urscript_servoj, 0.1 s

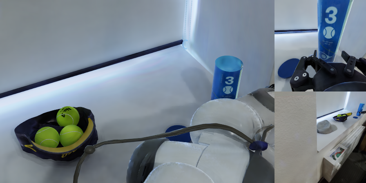R joints -40 71 -8 -63 121 133 45, 706 -546 66, 96 -7 -26, -8 -100 -1, 88. Camera -123 -2 919, 73 -24 -64, -32 -95 0
servoj([-0.7051, 1.2327, -0.1323, -1.1029, 2.1053, 2.3204, 0.7792])
rq_move(0)

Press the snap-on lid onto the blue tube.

servoj([-0.7299, 1.0556, -0.1195, -1.4048, 2.1421, 2.2555, 0.6414])
